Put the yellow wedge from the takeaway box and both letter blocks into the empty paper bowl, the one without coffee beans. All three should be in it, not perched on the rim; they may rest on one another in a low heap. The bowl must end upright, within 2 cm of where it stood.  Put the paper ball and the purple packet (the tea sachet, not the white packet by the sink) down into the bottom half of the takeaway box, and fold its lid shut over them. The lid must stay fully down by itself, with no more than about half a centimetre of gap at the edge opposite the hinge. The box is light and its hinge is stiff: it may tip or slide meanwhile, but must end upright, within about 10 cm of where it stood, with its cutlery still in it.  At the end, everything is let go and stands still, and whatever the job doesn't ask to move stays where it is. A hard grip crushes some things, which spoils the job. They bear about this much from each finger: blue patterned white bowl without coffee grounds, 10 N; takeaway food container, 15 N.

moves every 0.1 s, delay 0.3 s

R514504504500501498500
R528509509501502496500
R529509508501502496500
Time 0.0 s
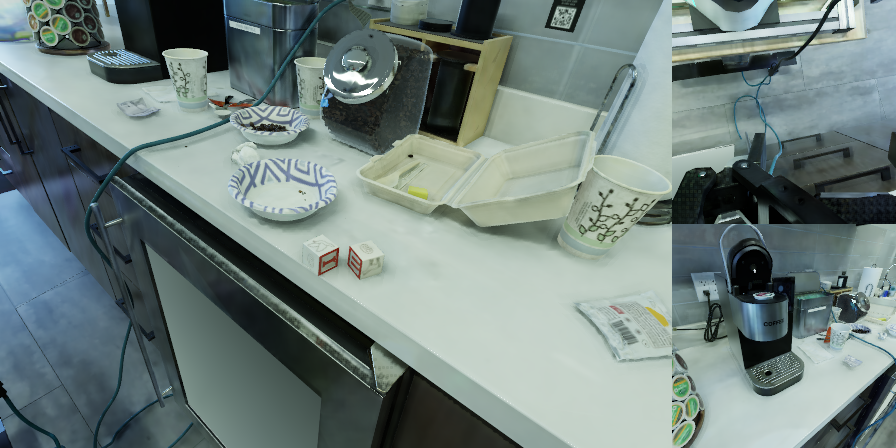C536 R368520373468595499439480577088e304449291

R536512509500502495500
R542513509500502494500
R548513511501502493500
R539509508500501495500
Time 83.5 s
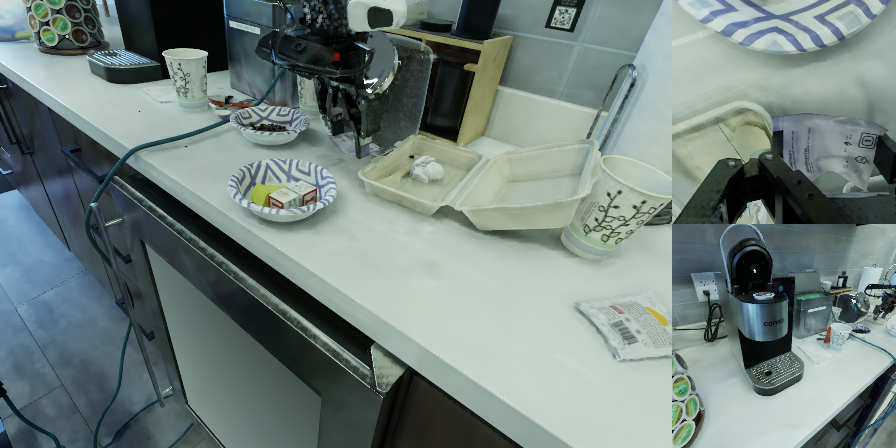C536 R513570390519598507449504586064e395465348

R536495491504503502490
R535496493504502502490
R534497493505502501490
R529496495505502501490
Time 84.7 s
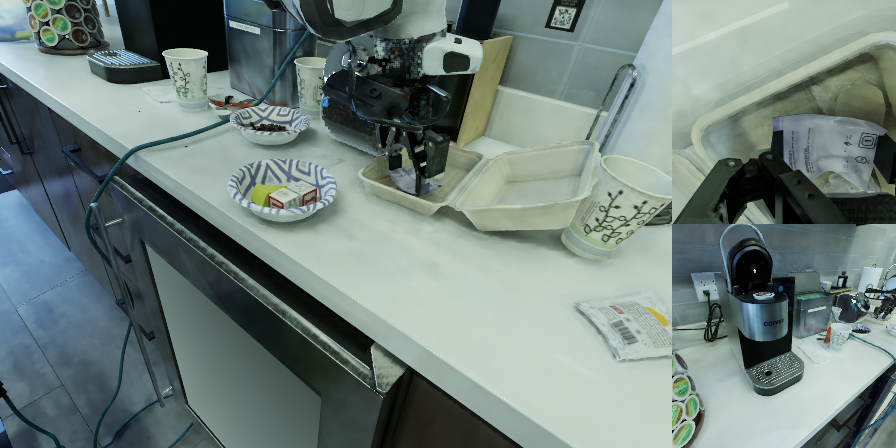C536 R535578380519598505455504589064e409488347

R502496503505500501490
R501497502505500501490
R501498502504500501490
R501498502504500501520
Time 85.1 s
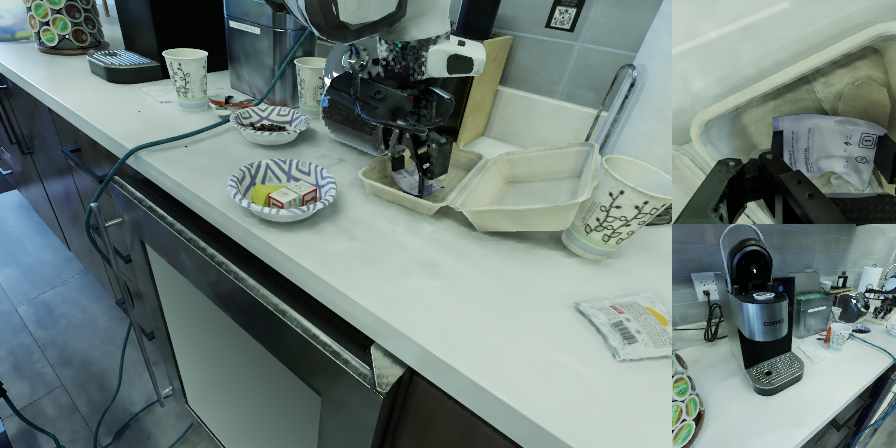C536 R536579380519598505455504589064e410490347

R501498502504500501520
R501498502504500502520
R501497503504500501514
R500495504505500501506
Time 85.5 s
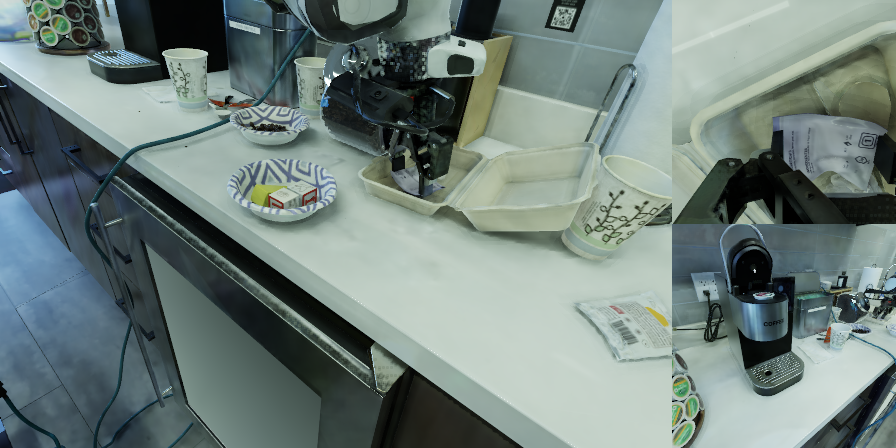C536 R536579380519598505455504589067e410491347

R500492503504500501500
R500492502503500501500
R500492502
R499493501
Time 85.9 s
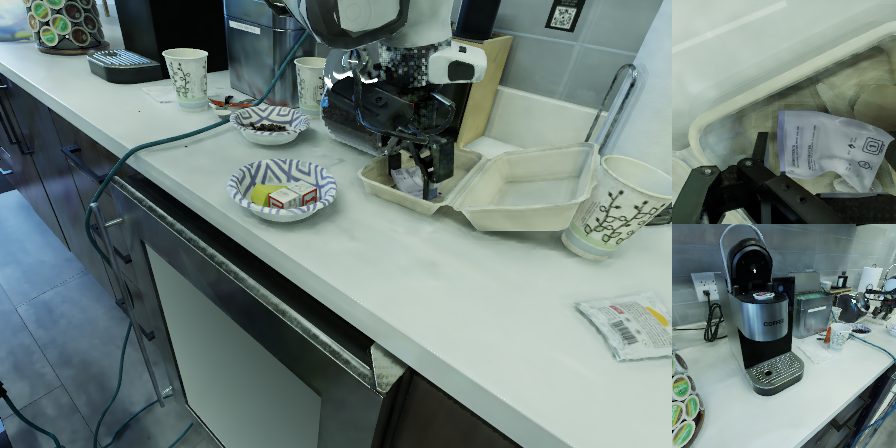C536 R536580380518598507455502589084e410492347

R499496501
R498498500
R498498499
R498499499
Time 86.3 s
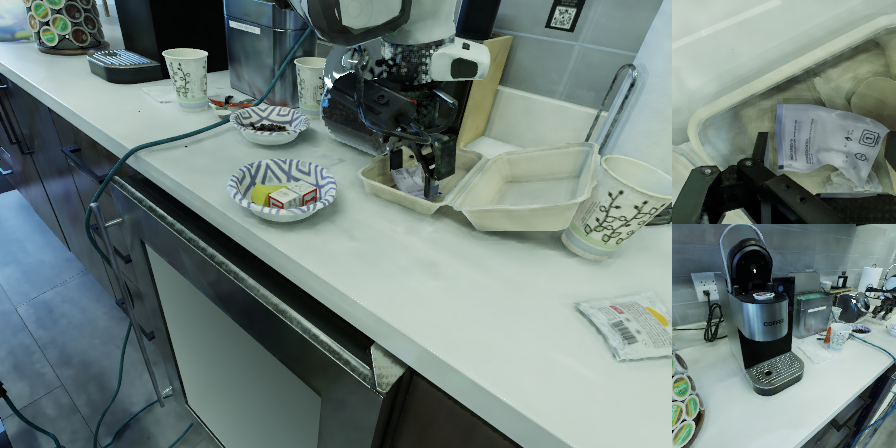C536 R537579381518598509455500589084e411492346

R499499499
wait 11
R495487492503499495500
R493483489503498494500
R485467480507496489500
R482458472509495485500
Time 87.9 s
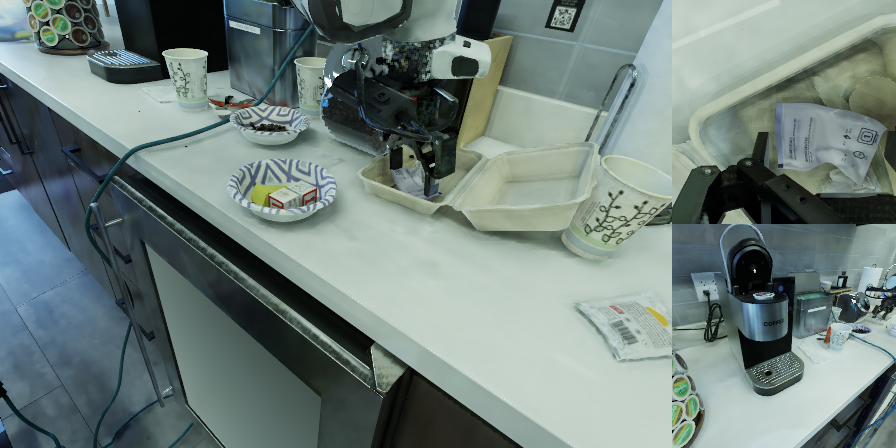C536 R537578381518598509454500589084e410490346

R480453465511494482500
R486459461511494481500
R494467461511493481500
R495481471507495486500
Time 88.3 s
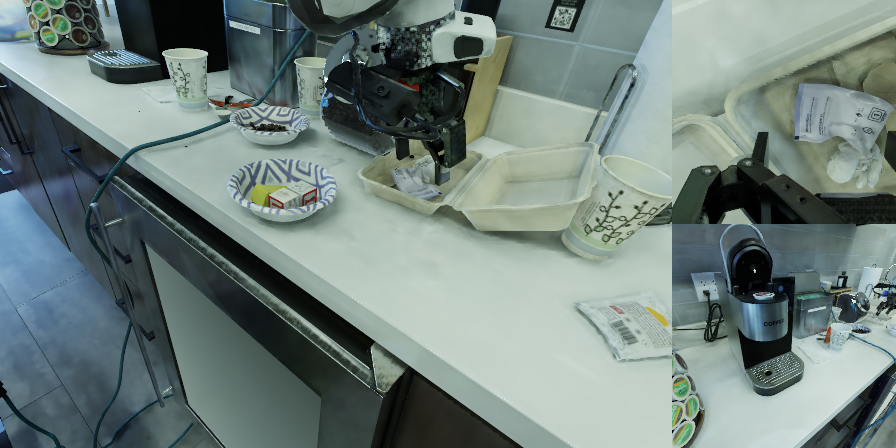C536 R538569376529594517451500587084e406479341

R507490474506496486500
R519493477506496485500
R524494480507497485500
R532495475507497485500
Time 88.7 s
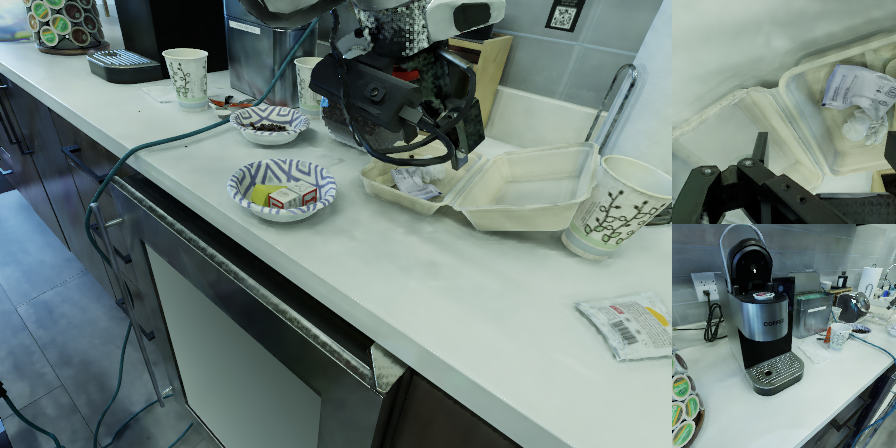C536 R538558365543586529445500583084e401467331

R538497472508497484500
R540498474508497485500
R546499473509498483500
R548500473510498482500
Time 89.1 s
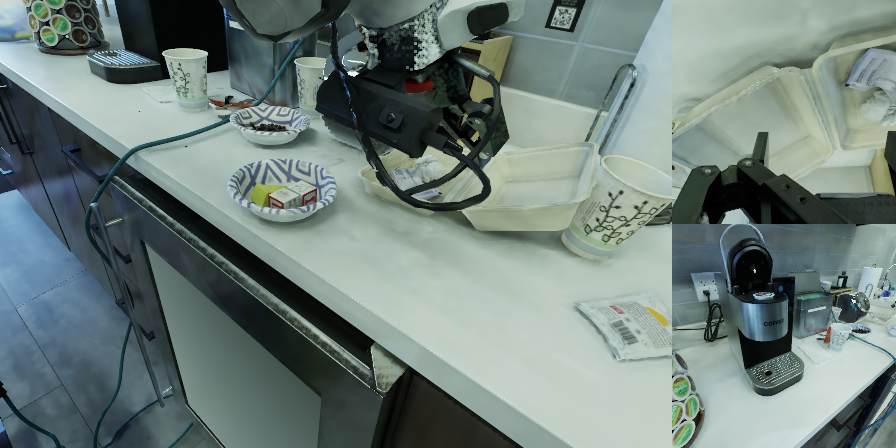C536 R543555359552577537440502580084e401468323

R545501476510499484500
R541507477509500486500
R537510479507501488500
R532512482506502490500
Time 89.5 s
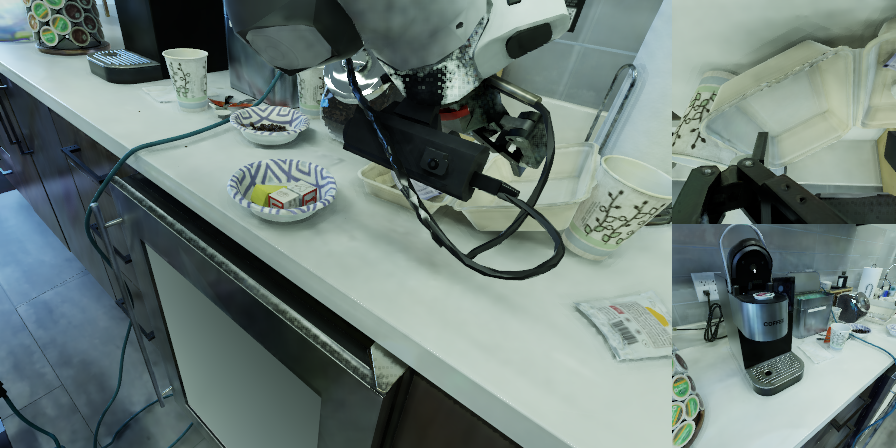C536 R551553352559567546436505576084e404474313

R528512485505502491500
R525511486504503493500
R522510487504503493500
R520509487504503494500
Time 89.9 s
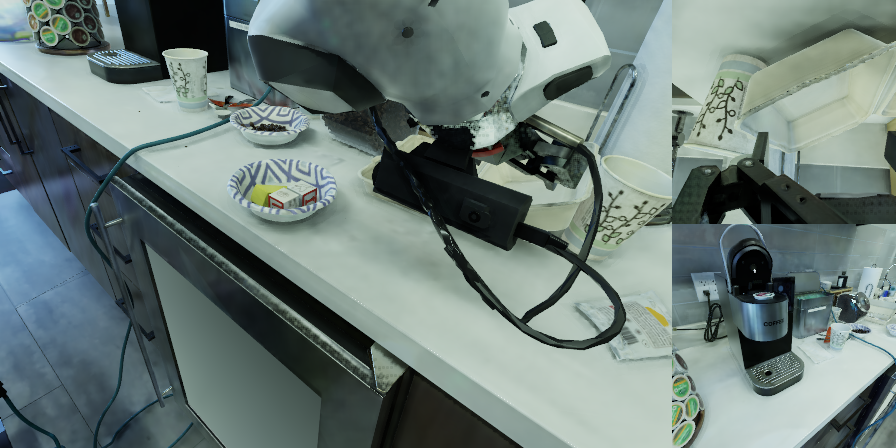C536 R558554348563558552433507574084e408483306

R519510487503503495500
R518511485503503495500
R516510487503503496500
R513509489502503497500
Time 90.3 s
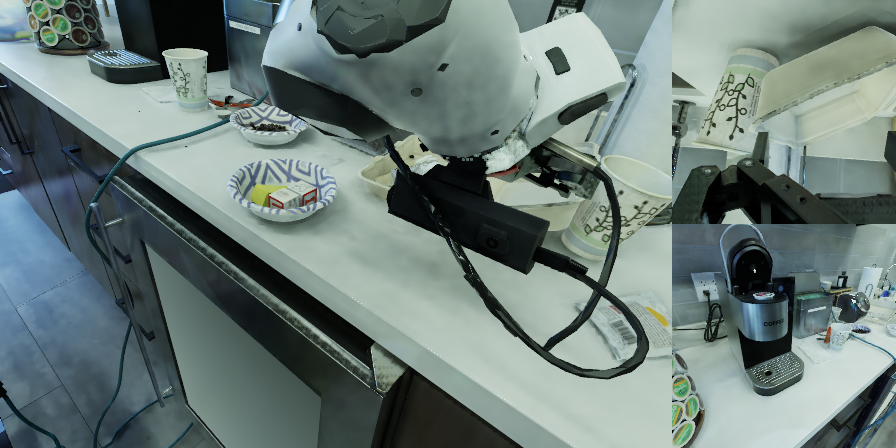C536 R561555346566553554433508574084e409489304

R510509491502503498500
R509508492501503499500
R508508493501503499500
R507508492501503499500
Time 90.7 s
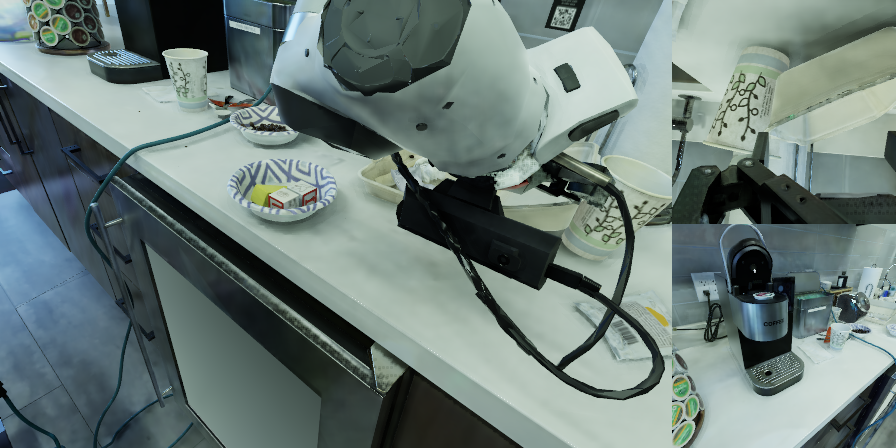C536 R564556344567550555433509574084e410492303

R506508494
R505506496
R504503498
R503500500
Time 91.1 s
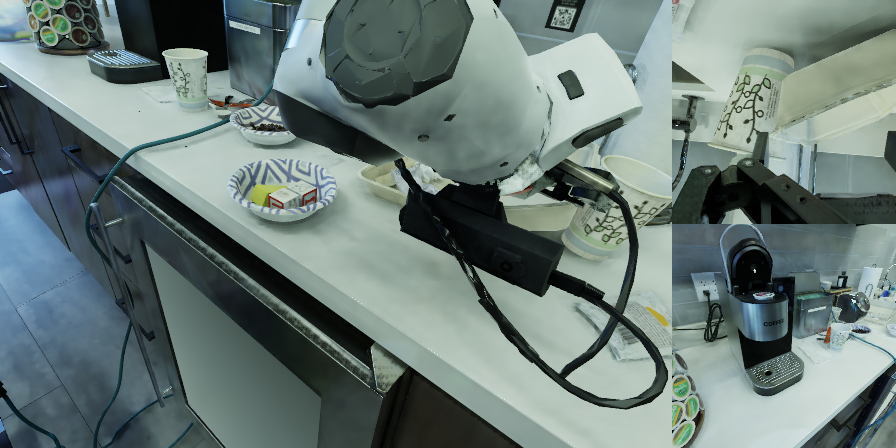C536 R564557343568550554434509574084e411494303

R502498501
R500498501
hold
hold
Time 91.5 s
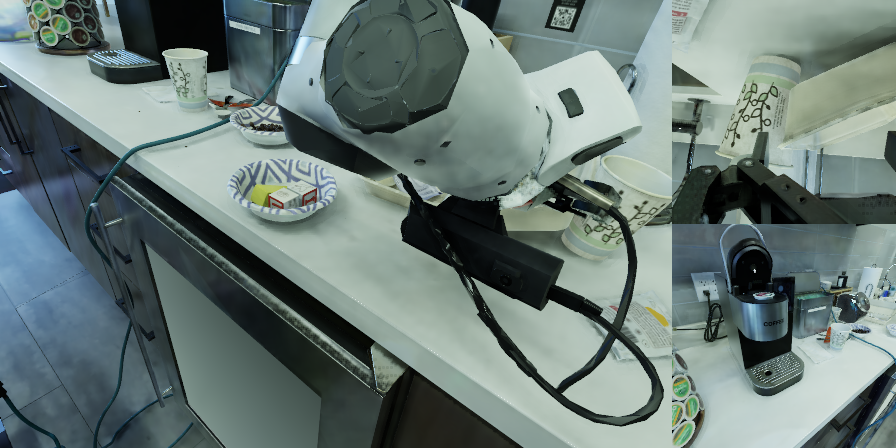C536 R566558342569549554435509576084e411496303

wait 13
R508507509500500500500
R519514518501501499500
R526518523502502498500
R530519524502503498500
R531519521502503499500
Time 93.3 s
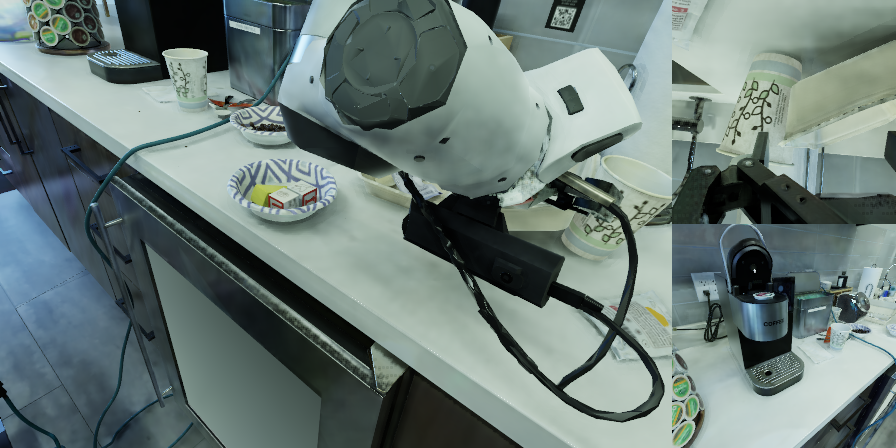C536 R566558343569549553435509576084e412497304

R524514512502502499500
R517509506
R505503505501501500500
R495500506500501502500
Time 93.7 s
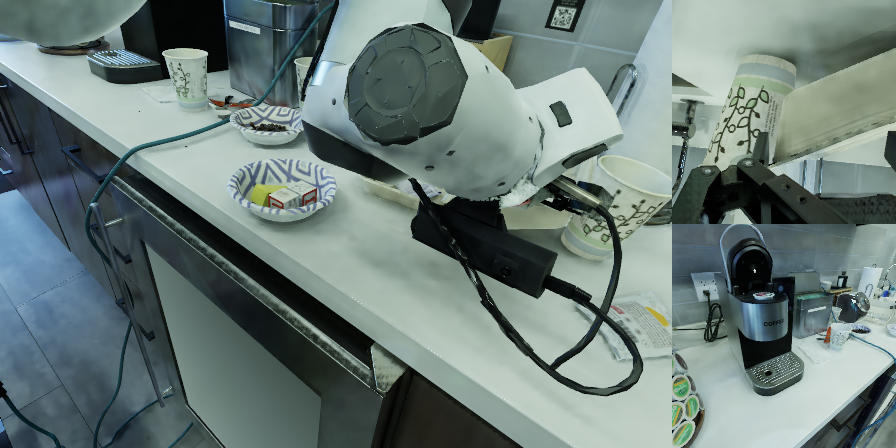C536 R571563350570548552436510576084e415503311

R487497511
R480495515499501503500
R478488516500500503500
R478482514500500503500
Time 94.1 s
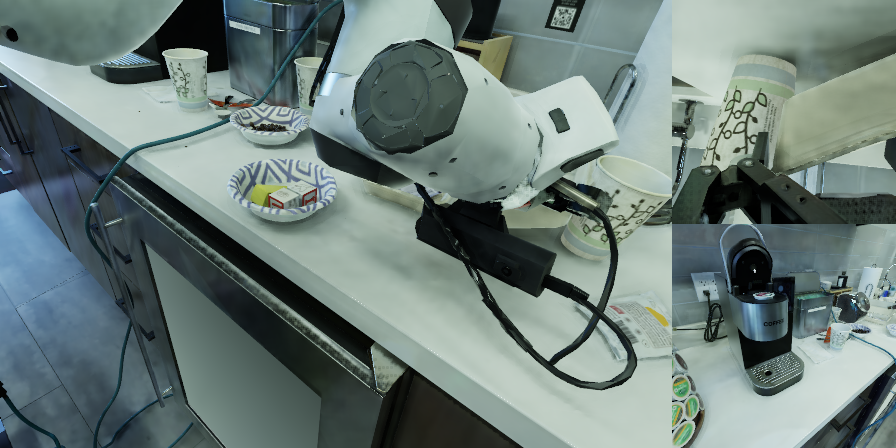C536 R573564352571547552437510577084e416506314

R477478515501498504500
R477476516501497505500
R476476517502496506500
R476477518502496506500
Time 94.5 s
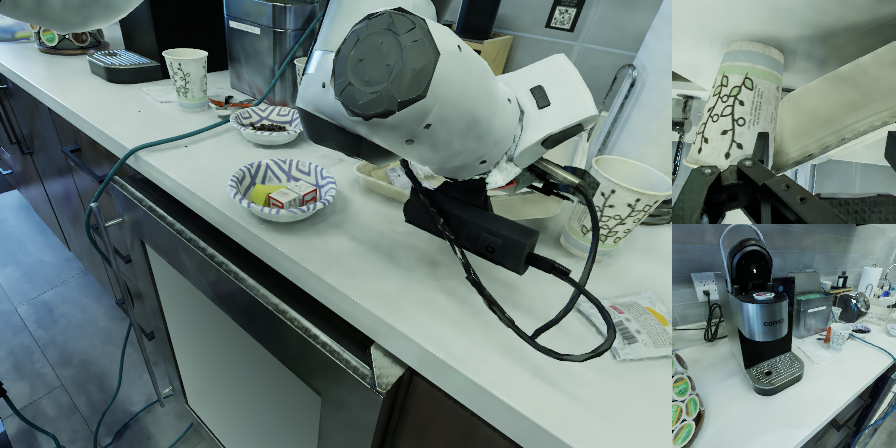C536 R569560354572548550438511578084e414500313

R473475520502495507500
R471473522502493507500
R467472525502493508500
R464473528502492508500
